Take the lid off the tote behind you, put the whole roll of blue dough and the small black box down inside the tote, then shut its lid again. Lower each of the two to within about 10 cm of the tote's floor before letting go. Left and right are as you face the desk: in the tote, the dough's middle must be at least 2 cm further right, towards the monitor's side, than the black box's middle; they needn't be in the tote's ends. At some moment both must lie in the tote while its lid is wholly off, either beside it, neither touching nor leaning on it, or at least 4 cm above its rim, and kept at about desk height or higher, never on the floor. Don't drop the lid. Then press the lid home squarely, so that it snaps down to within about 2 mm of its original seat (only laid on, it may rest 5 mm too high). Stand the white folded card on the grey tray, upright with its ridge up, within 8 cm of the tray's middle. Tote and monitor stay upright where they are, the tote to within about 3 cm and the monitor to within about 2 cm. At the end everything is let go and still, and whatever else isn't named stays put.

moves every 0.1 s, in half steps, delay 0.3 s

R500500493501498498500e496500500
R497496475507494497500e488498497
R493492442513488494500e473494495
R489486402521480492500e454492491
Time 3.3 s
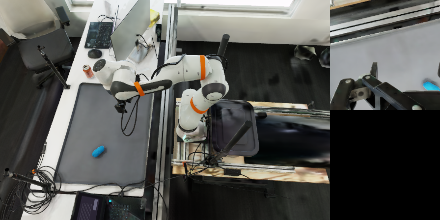C563 R444762388523597497473503404088e548696390

R491480364531472488500e437490485
R501476328538466488500e419490480
R515472297541460490500e405492471
R536470268542454492500e397496462
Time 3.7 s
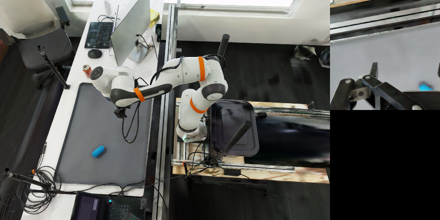C563 R444762379524597503480508402088e546696389

R565466247541448497500e392502451
R602462237537444501500e390508439
R575468316525462501500e414508453
R601462320520462502500e416514445
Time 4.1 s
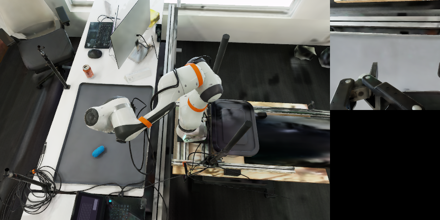C563 R449760347523593528503528404088e537695385

R635452322515458502500e417520436
R687436304510450503500e415526424
R648448353506464501500e433524437
R668434372499464502500e440528434
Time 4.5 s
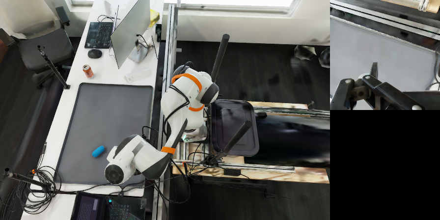C563 R466756314511589545526541413088e527696378

R680420393493464496500e441532427
R709402404489462491500e442538418
R721388427485464486500e447544413
R702380458484470481500e456546413
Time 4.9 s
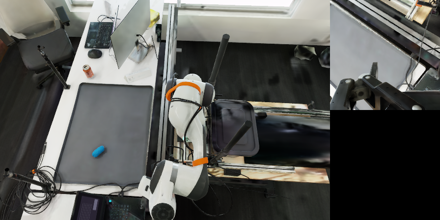C563 R494749290496588548545544422088e521698370

R670382485484476472500e461546416
R631390504487482467500e466546421
R595402513493488465500e470546426
R565418516497492466500e476544432
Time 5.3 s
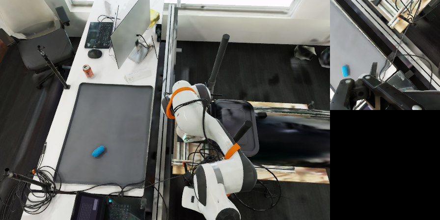C563 R529734280489592539561537430088e517702361

R544434517501496468500e483540439
R528452515502498473500e488532451
R516468512504498481500e494524464
R507482509504500489500e498516476
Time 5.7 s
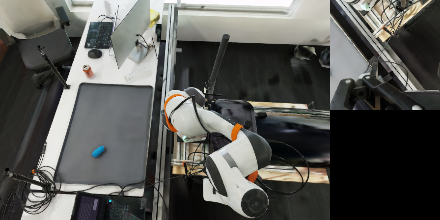C563 R546719282498595532571523434088e515706353

R501490505
R499492506
R499492506
R498492508
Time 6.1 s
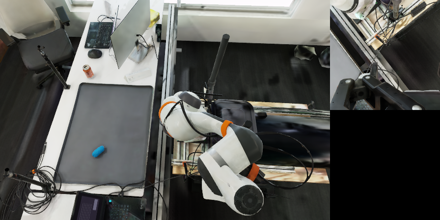C563 R549715283507594532574516435088e513709349

R499494506
R498496503
hold
hold
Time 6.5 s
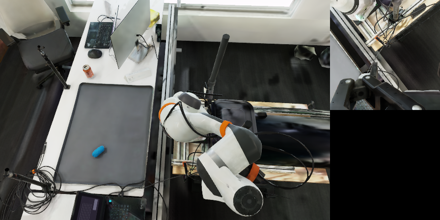C563 R549714284508594533574517435088e513710348

hold
hold
R512498503497498501500e501496505
R548494513492490502500e510488515
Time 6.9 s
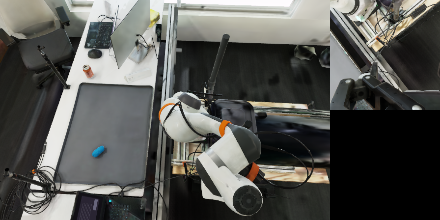C563 R548714284508594533574517435088e514710347

R603490527485480505500e519476530
R667494549477470507500e532464547
R724510578472462511500e545450569
R763536613469456516500e556442589
R691542589476470516500e543452577
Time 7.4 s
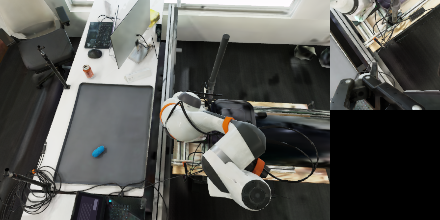C563 R556712286507595531578514439088e515709349

R697578611477468519500e551454586
R708620636481462519500e557456592
R655610602489472514500e540468573
R659654628488470521500e555468584
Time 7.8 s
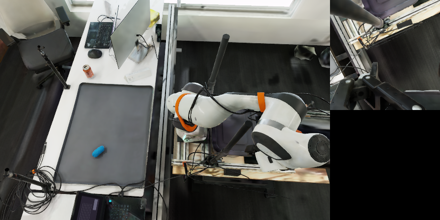C563 R592712302498598518589510456088e523703356

R656698649491470523500e564472592
R613666612495478516500e549480574
R598704624496478523500e562482579
R580730627498480522500e567488580
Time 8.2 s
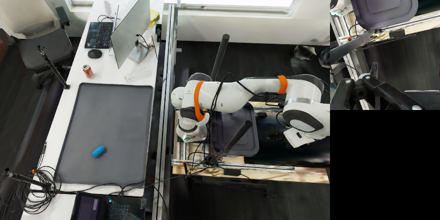C563 R619726324488599509595514473088e530699366

R553686590501486517500e551492559
R535700589502488520500e556496559
R517694580505492519500e556500554
R504686575506494517500e548502548
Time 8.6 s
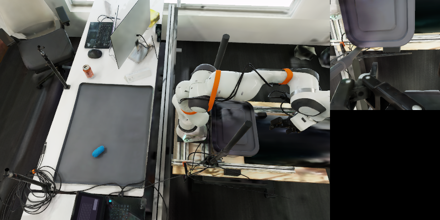C563 R636751348478597503597523487088e538696376

R496650549504496512500e538502537
R496602519505502508500e526502523
R498560496505504503500
R499536486507506500500
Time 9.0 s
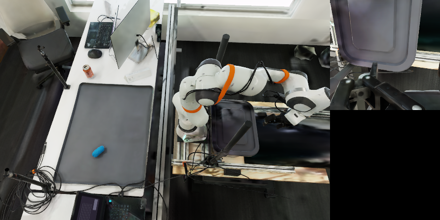C563 R639775363468595500595532494088e544696383

R500528484507506497500
R500528484507506497500
R499528486507506497500
R498524487505504499500
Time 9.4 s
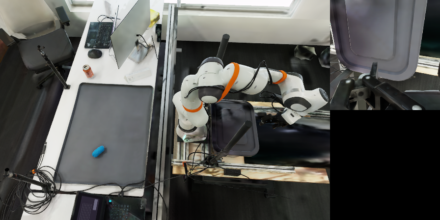C563 R639782366465594499593535495088e547696386

R498518492
R499512497
R502506501
hold
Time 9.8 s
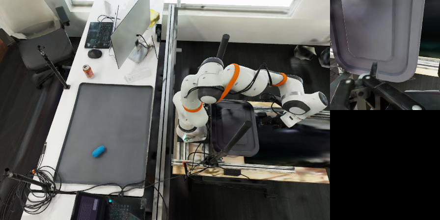C563 R638784365466594502594534493088e547696386

hold
hold
hold
hold
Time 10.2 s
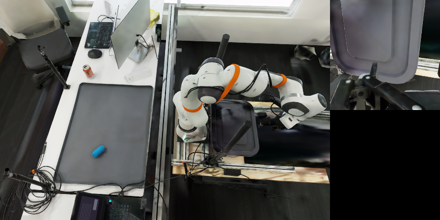C563 R638785364466594503594534494088e547696386

R502496501
R502496501
R508520519500500500460
R512542538500500500460
R510552541500500500461
R509566547499502502471
R509574552499504502480
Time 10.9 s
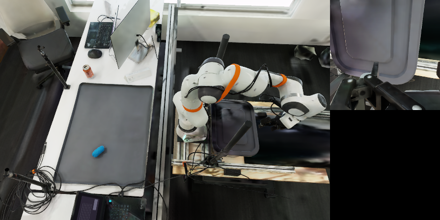C563 R639786365466594503594534494080e548696386

R507570551497504501490
R502574548
R496572542
R493566535
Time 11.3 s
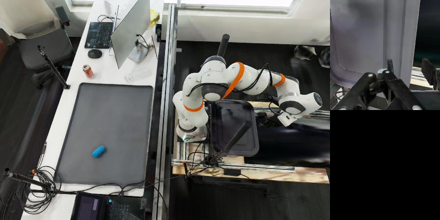C563 R642795372466594503594534496047e551697390

R491556530
R488546521
R487538513
R487532511
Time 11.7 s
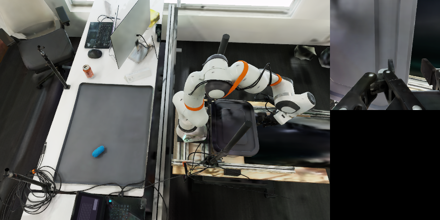C563 R642805378466594502594534496046e554697393

R485526510
R487524511
R488522509
R488522509
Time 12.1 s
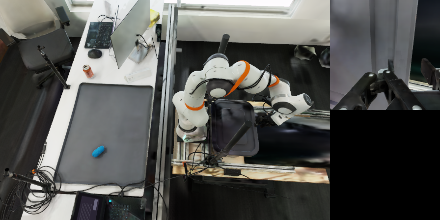C563 R641811380466594502594534495046e556698394

R488522509
R489518510
R490512508
R492508509
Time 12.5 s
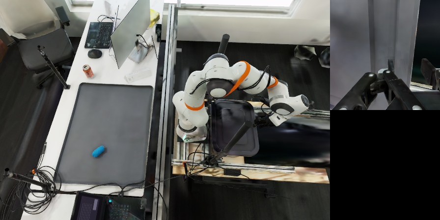C563 R640814380466594502594534495046e556698394

R493504508
R495504509
R495504509
R495504509
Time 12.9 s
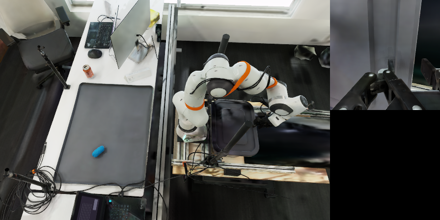C563 R640815380466594502594534495046e556698395

R494502506
R495500504
R496498502
R499496502
R499494502
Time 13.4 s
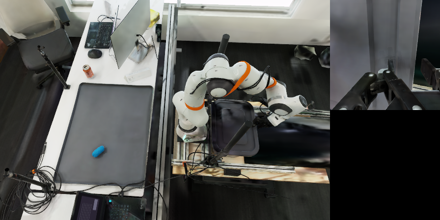C563 R639816380466594502594534494046e556698395

R499494502
R499496502
hold
hold
hold
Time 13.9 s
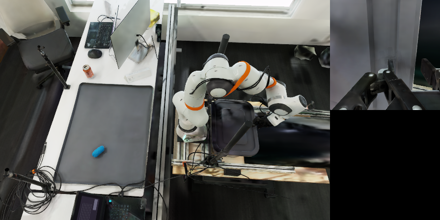C563 R639816381466594502594534494046e556698394

R498500499499500502460
R498500499499500502460
R498500499499500502460
R499500497499500502466
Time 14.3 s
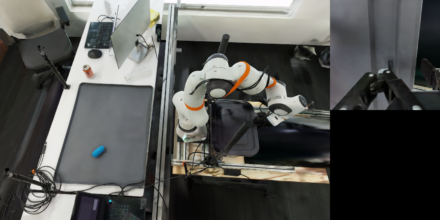C563 R639815381466594503594534494045e555698394

R501500498499500502471
R501500498499500502471
R501500498499500502471
hold
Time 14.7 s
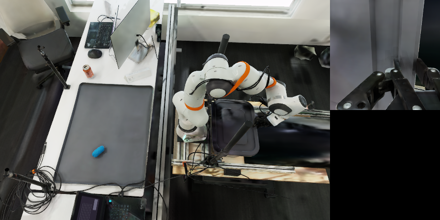C563 R639815381466594503594534494029e555698394

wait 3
R501490498
R501478498
R499466497
R499456497
R498442499
R496432500
R494412499
R491398499
